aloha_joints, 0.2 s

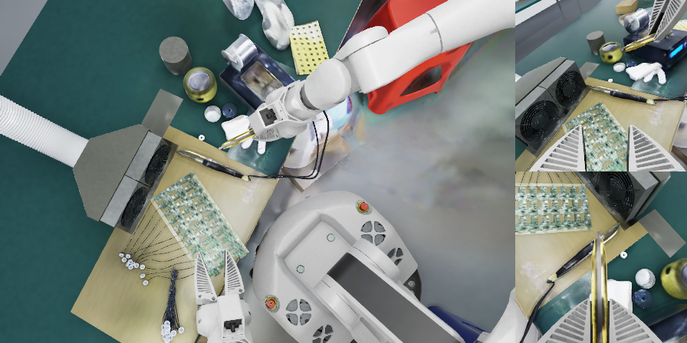R joints 57 -50 -117 -119 80 -48 2, 520 -61 166, 30 32 -90, 92 -34 18, 17. L joints 101 31 -38 -164 -16 54 -36, 374 214 208, 70 -38 -61, -61 -76 -23, 49. Camera 333 120 1074, 12 -12 -98, -71 -70 0
[1.766, 0.536, -0.658, -2.862, -0.287, 0.937, -0.626, 0.40, 1.001, -0.873, -2.047, -2.070, 1.398, -0.835, 0.038, 0.14]

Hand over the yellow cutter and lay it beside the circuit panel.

[1.599, 0.822, -0.637, -2.644, -0.316, 0.784, -0.818, 0.41, 1.009, -0.841, -2.087, -2.097, 1.125, -0.714, 0.246, 0.00]
